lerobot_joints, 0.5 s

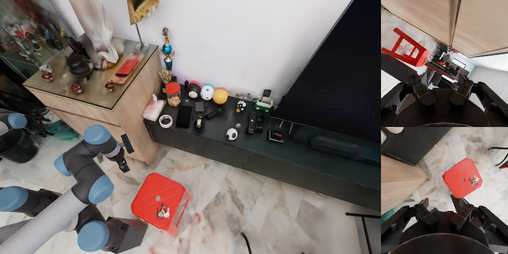R joints -204 -116 116 -90 -91 17, 332 -253 334, -1 -2 -100, -65 -76 2, 85. L joints -163 -92 119 -72 -166 18, 376 253 331, 11 -98 -18, 49 -10 86, 85. Camera 174 -657 1122, 50 17 -85, 32 -95 0
{"right_j1.pos": -203.8, "right_j2.pos": -116.1, "right_j3.pos": 115.8, "right_j4.pos": -89.8, "right_j5.pos": -90.9, "right_j6.pos": 16.6, "right_grip.pos": 100, "left_j1.pos": -163.0, "left_j2.pos": -92.2, "left_j3.pos": 119.2, "left_j4.pos": -71.7, "left_j5.pos": -165.8, "left_j6.pos": 17.6, "left_grip.pos": 100}

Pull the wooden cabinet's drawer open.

{"right_j1.pos": -203.8, "right_j2.pos": -116.1, "right_j3.pos": 115.8, "right_j4.pos": -89.8, "right_j5.pos": -90.9, "right_j6.pos": 16.6, "right_grip.pos": 100, "left_j1.pos": -162.4, "left_j2.pos": -90.1, "left_j3.pos": 123.2, "left_j4.pos": -68.9, "left_j5.pos": -178.8, "left_j6.pos": 25.7, "left_grip.pos": 100}
